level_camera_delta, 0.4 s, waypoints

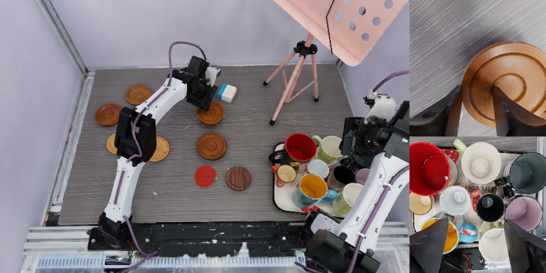R 400 696 367, 5 77 63, 100 -1 -7, 65. L -27 885 653, 31 86 40, 84 -5 -54, 36. Camera 951, -2 86 50, 100 2 0

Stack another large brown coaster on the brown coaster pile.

R500500500500500500501 L505468473506505497487
